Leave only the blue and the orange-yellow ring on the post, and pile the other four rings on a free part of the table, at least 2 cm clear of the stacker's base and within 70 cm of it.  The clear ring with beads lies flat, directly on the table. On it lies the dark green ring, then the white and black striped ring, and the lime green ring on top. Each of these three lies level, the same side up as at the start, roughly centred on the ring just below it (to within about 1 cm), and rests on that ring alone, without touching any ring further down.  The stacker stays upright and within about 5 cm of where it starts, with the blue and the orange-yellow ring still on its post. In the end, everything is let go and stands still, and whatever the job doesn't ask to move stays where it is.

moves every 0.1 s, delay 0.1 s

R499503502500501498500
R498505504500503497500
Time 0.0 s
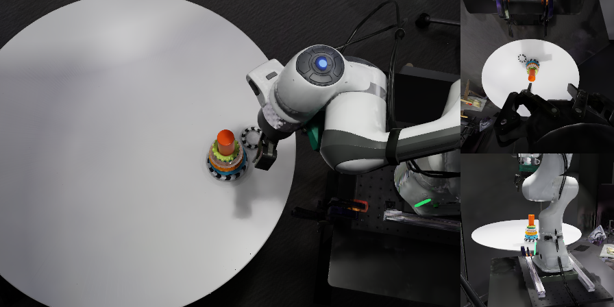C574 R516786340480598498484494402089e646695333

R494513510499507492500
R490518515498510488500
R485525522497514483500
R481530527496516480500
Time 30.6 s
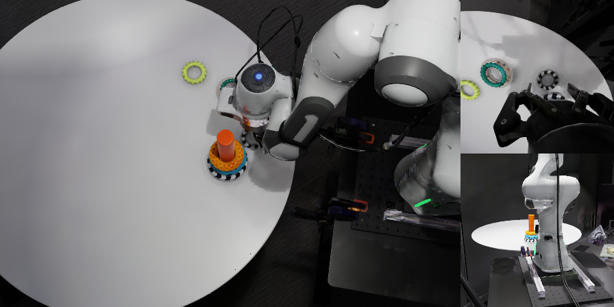C574 R515867371501600500554500416089e575707356

R500497501
R500497501
R500497500
R500497500
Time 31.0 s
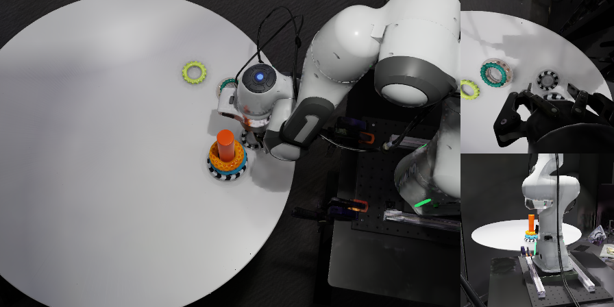C574 R515867371500600501554500416089e575707356

R500498500
hold
hold
hold
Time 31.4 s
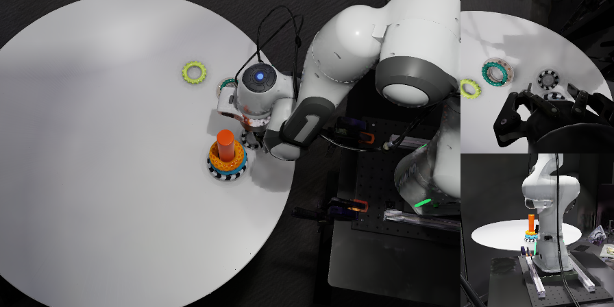C574 R515866371500600501555501416089e575707356

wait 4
R501503500499500499488
R501507500499500499488
R501515500499500499491
R501523501
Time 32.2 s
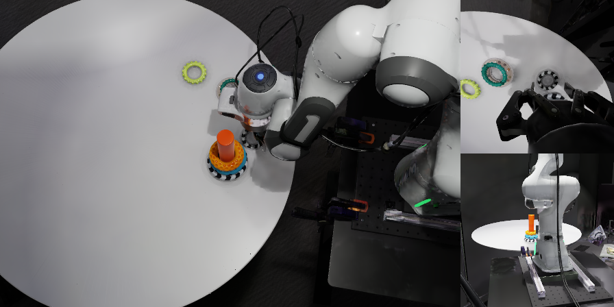C574 R515867371500600501555501416077e575707356

R501525502
R498526502
R495521503
R493516503
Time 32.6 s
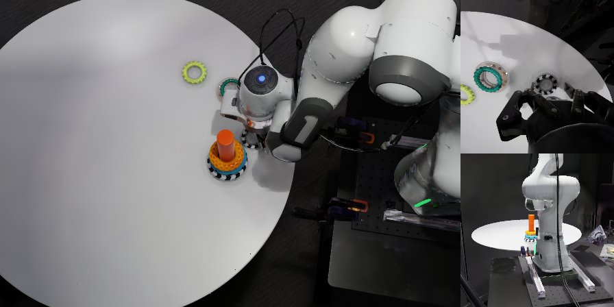C574 R518870371502600500554499416077e573708357

R491511503
R491509503
R491509502
R492509502
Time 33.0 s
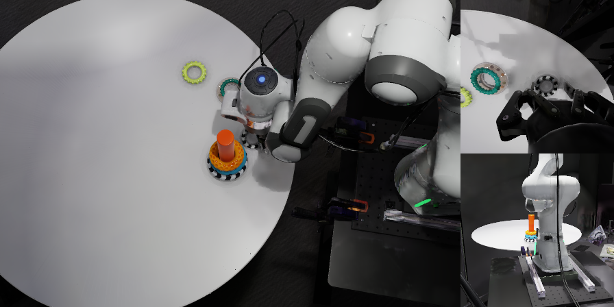C574 R518872371502600500554499416077e572710358

R493509502
R495507501
R497504501501500500460
R499501501501500500460
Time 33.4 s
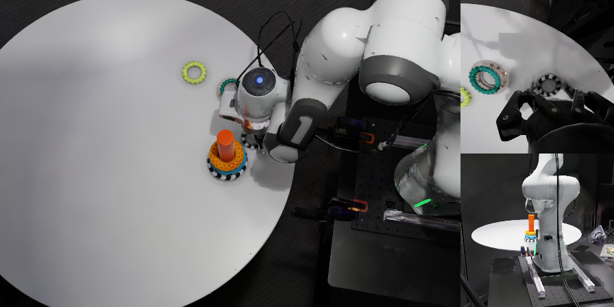C574 R516874371501600500554499416075e570711358

R500499500500500500460
R501498499500501500460
R501492499500501500460
R501486499500501500460
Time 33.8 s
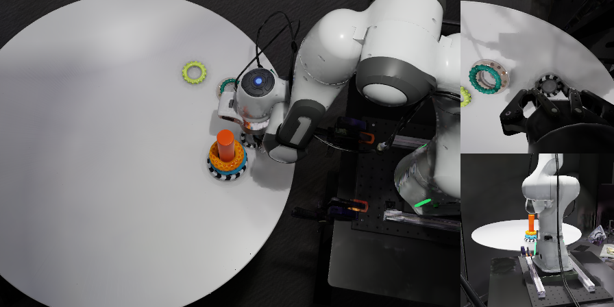C574 R515874372501600500555500416061e570712358

R501469499500501500460
R502452499
R501447506
R501448514
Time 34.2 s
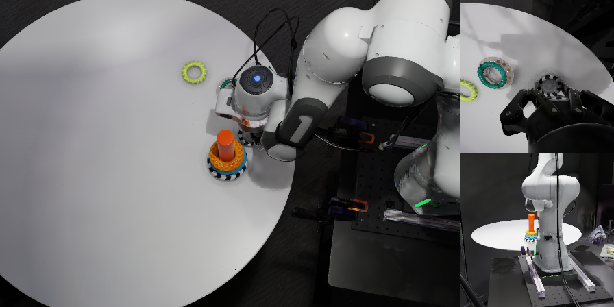C574 R513869373500600501555501417061e572709357

R499462526
R495478534
R491490536
R487498537497500498490
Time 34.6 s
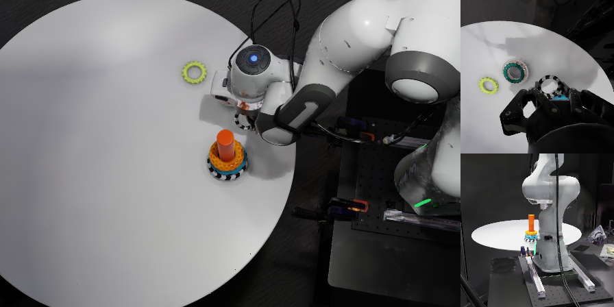C574 R511859381499600503554503416061e579705357

R484502538497500498490
R482505538497500498490
R486505529497500499490
R487507525497500499490
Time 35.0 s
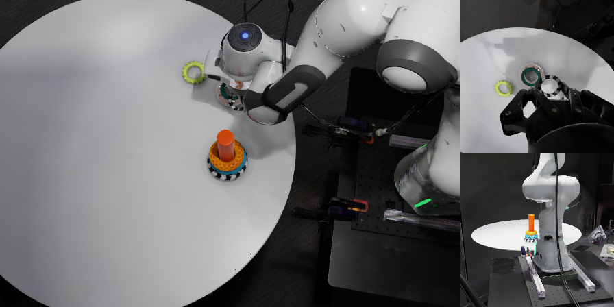C574 R506858393499600503554503416061e578707361

R489507520497500499490
R490507518497500498490
R491506516497500498490
R494504512497500498490
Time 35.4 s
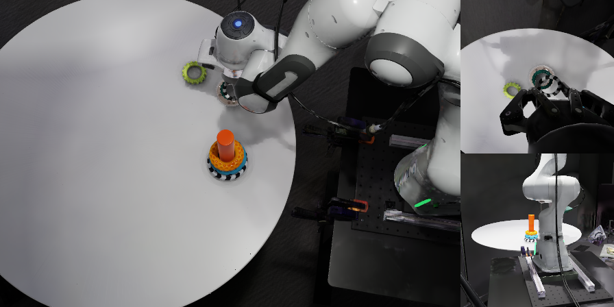C574 R503860400499600503555503416061e575710365

R496506507497500499490
R499508503497500499490
R500510501497500499490
R500510500497500499490
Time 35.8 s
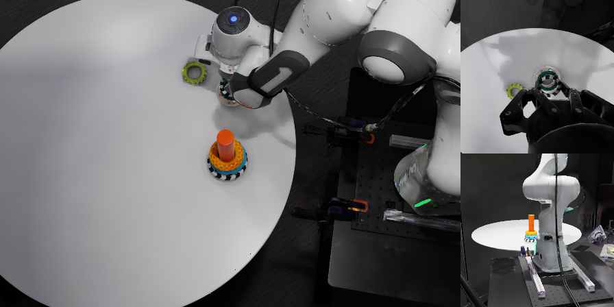C574 R501862403500600503555502416061e573712367

R499510501
R499510501
R499507501
R499504501
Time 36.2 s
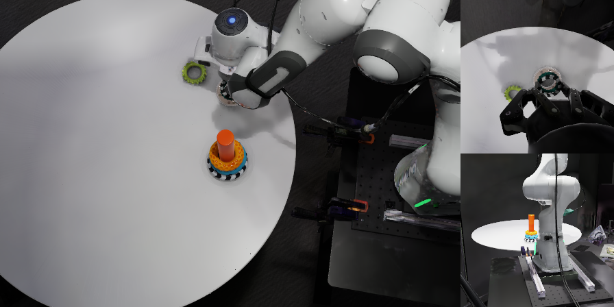C574 R501865403501600502555501416061e572714368

R499502501
hold
hold
hold
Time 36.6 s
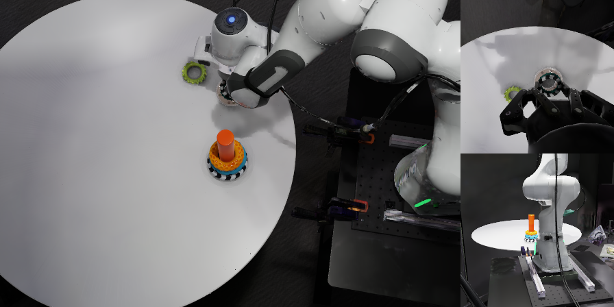C574 R501865404501600502555501416061e571715369

R499500497
R499500497
R499500497
R500500498
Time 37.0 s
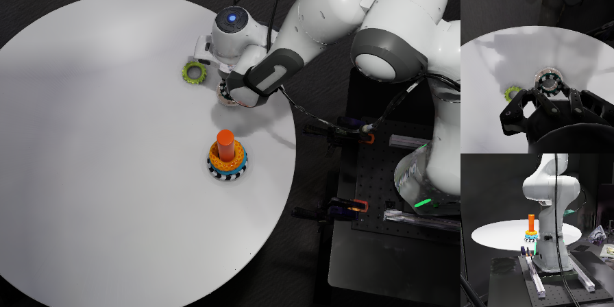C574 R501865404500600501555500416061e571715369

hold
hold
hold
R501500500500500500528
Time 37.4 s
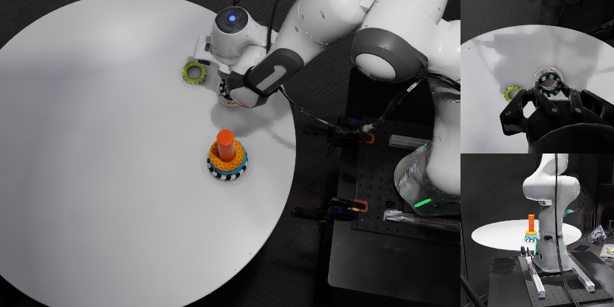C574 R501865404500600500555500416061e571715369

R501500499500500500528
R501494500500500500528
R500487500500500500520
R492479505500500500511
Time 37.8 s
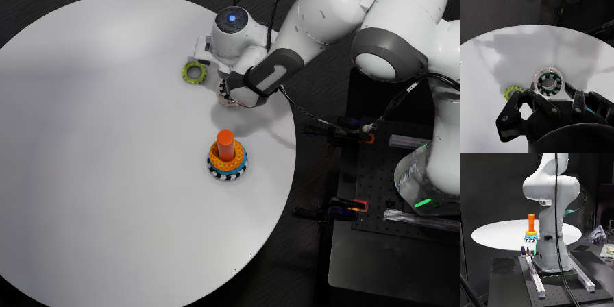C574 R501865404500600500555500416083e572715369

R484471509
R474474516
R466482520
R463491522
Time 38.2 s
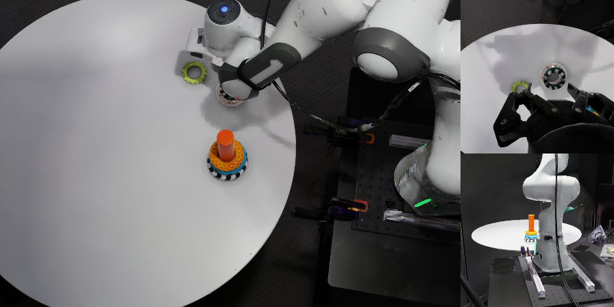C574 R495860407500600500555500416089e572715369

R462505522
R464515520
R468521517
R472520514
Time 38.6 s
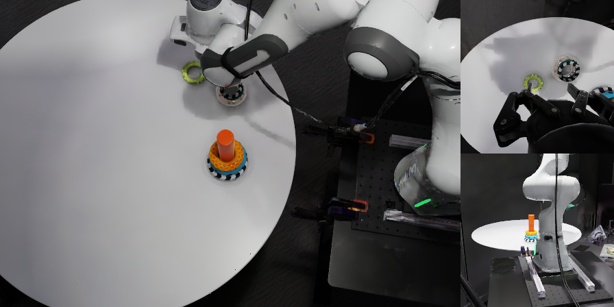C574 R486858413500600500554500416089e569719371

R476517512
R480513509
R484511507
R487509506
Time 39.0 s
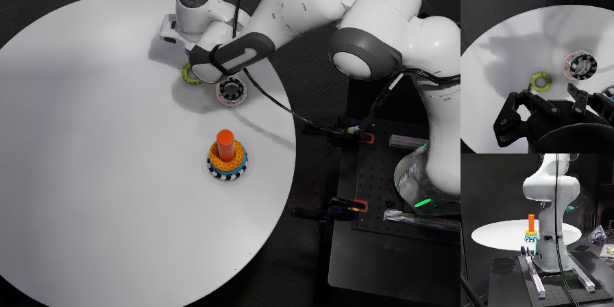C574 R480862416500600499554500416089e564725374

R489509505
R490508505
R491508504
R492508504
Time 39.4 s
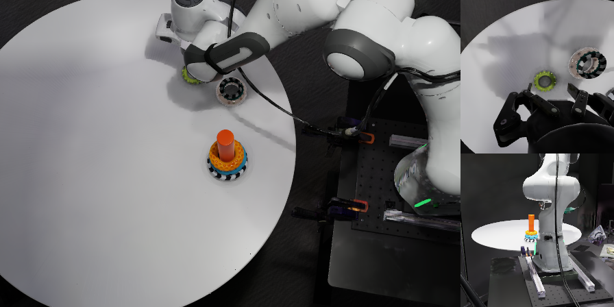C574 R477865418499600499554500416089e562729376

R494506503
R496504502
R497502501
R498501501
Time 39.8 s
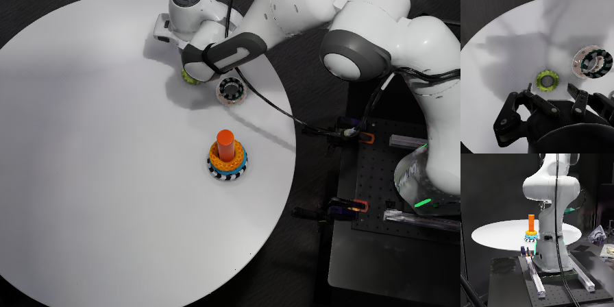C574 R476866418499600499554499416089e561731376

R498501500
hold
R499502501
R500502502
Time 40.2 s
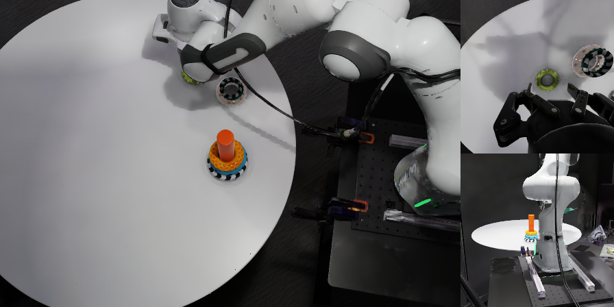C574 R475866418499600499554499416089e561731376

R501501503
R502500503
R502500502
R501500502
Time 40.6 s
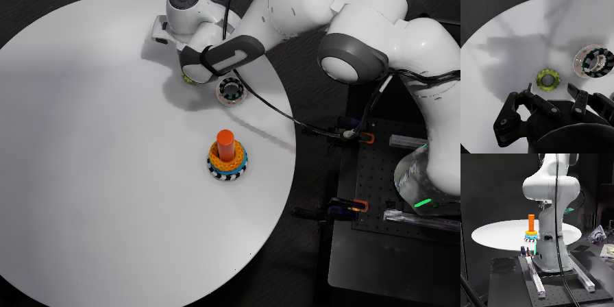C574 R475867418500600500555500416089e560731375

R501499501
hold
hold
hold
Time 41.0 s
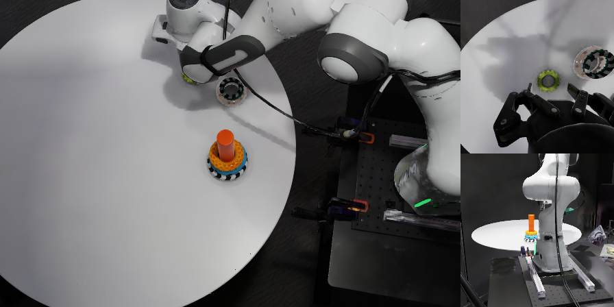C574 R475867419500600500555500417089e560731375

R500503499500501499493
R500507499500501500493
R500515499500501500494
R500522500
R498523501
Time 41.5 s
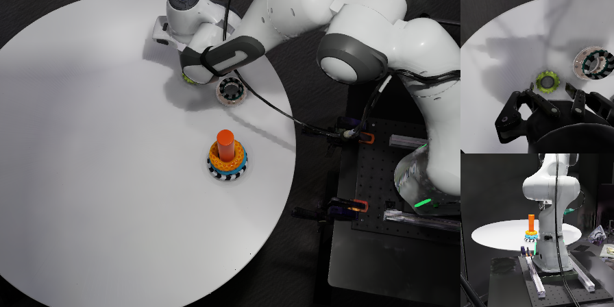C574 R476868418501600500555499416082e560732376

R496521502
R495514503
R494508503
R494503503
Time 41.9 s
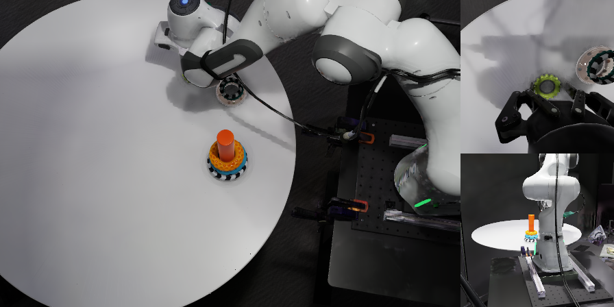C574 R477874418503600499555498416082e559735377

R494501502
R495501502
R496502502
R497502501
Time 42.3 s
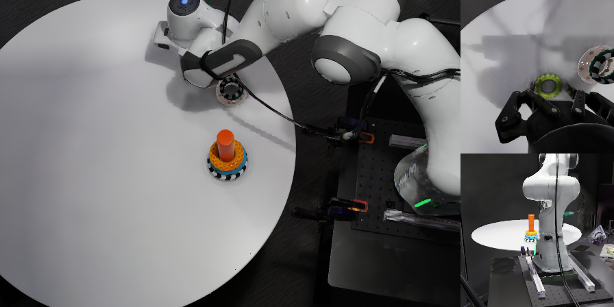C574 R476874418502600500555499416082e558736377

R499502501
R500501500500500500460
R500500500500500500460
R500499500500500500460
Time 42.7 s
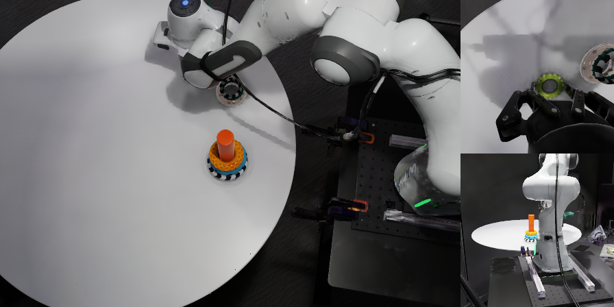C574 R475874418501600500554500416073e558736377

R500499500500500500460
R501494500500500500460
R501488500500500500460
R501472500500500500460
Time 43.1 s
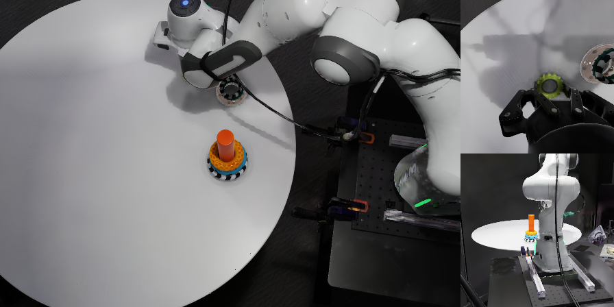C574 R475874418501600500554500416065e558736377

R501456500
R507446496
R515442491
R531456481498500498490
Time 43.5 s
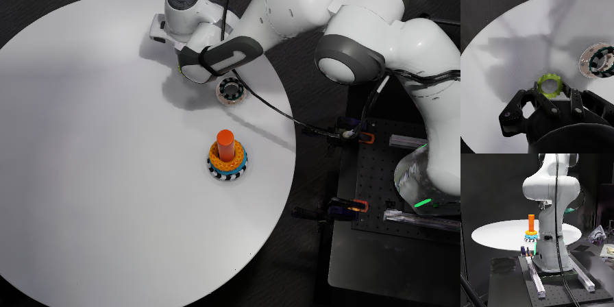C574 R473866420499600502554502416065e560732375

R544471472498500497490
R545484472497500497490
R548492470497500498490
R548494470
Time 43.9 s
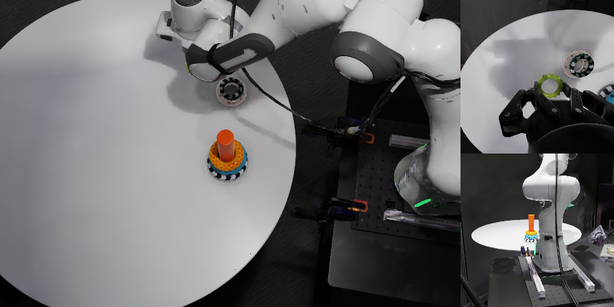C574 R480858416501600502555501416065e565723372

R548495470
R539493476
R535493478
R531493480
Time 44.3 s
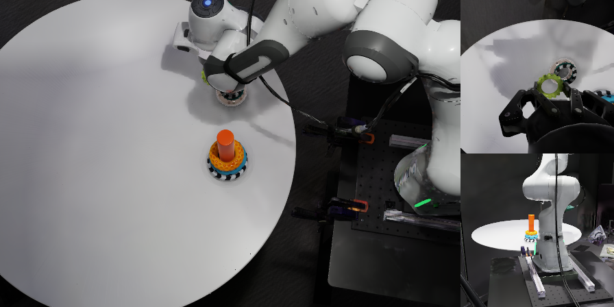C574 R491860410502600501555500417065e569718370

R528494481
R526495483
R520493486
R515495489
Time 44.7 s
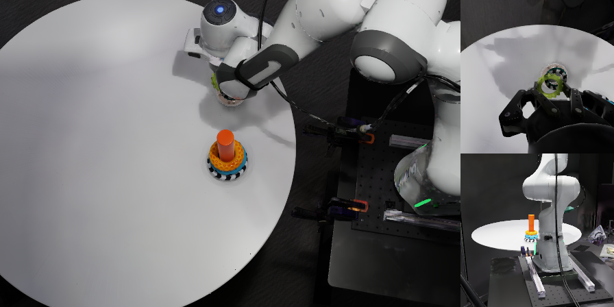C574 R497861407502600501555500417065e571715368

R511497491
R509500492
R508501493
R507503493
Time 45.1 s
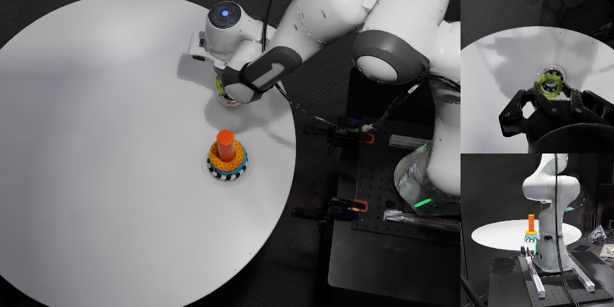C574 R499862405502600501555500417065e572714368

R506504494
R505502495
R504501495
R503500496
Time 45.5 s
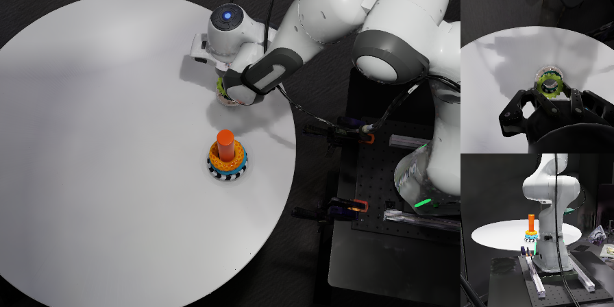C574 R500863405502600501555500417065e572714368

R503499496
R503499496
R503499496
R503499496
R502498497
R501498498
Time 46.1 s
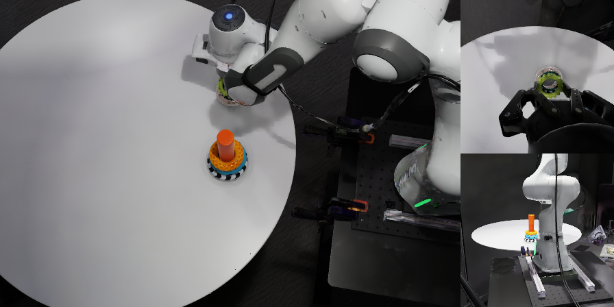C574 R500864404501600501555500416065e572714368

R500497498
R500497499
R500497499
R501497500
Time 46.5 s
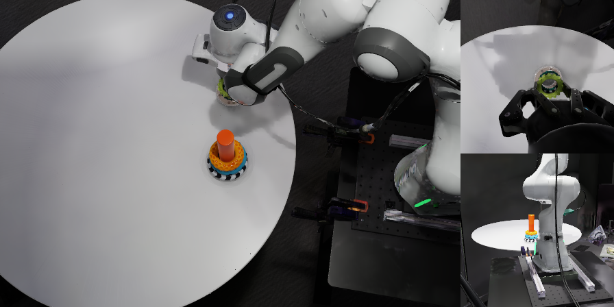C574 R500864404501600500554499416065e572714369

R501498500
R501498500
hold
hold
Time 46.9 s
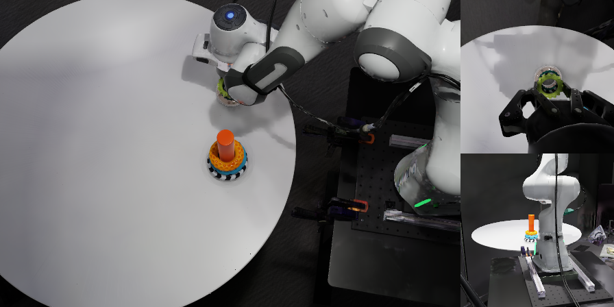C574 R500863404501600500554500416065e572714369

hold
hold
hold
R501501500500500500524
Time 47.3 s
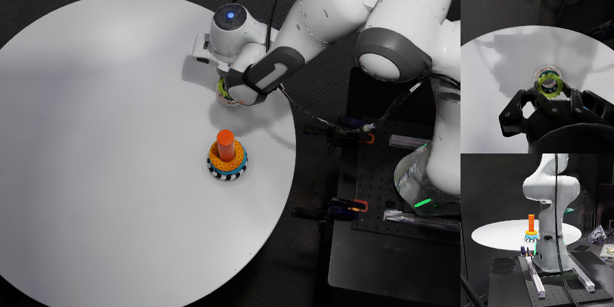C574 R500863404501600500555500416065e573714368

R501501500500500500524
R501496500500500500524
R500491501500500500516
R500476501500500500506
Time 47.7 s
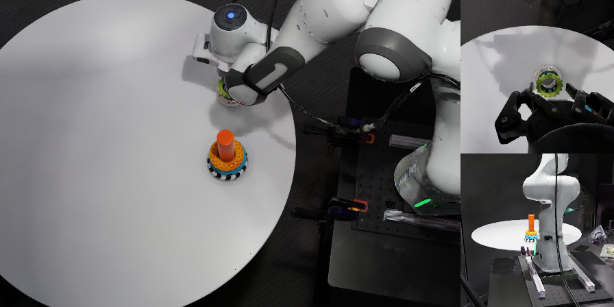C574 R500863403501600500555500416086e573713368

R501463500
R502452499
R503447498
R504455497
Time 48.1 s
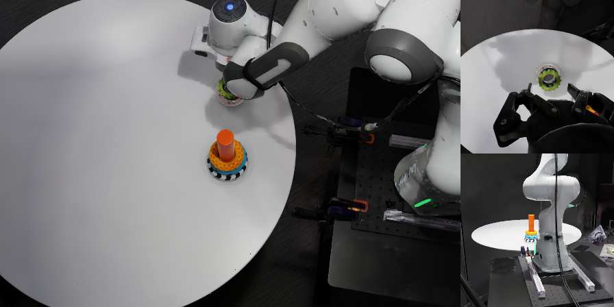C574 R499854404500600500555500416089e577709366

R505467497
R506482497
R505494497
R504500498
